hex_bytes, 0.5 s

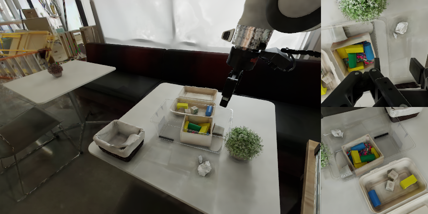R 193 285 433, -19 98 -4, -52 -13 -85, 49. Camera 542, -4 56 83, 100 7 0

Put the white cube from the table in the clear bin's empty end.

B19346AAE7F685C9096FC
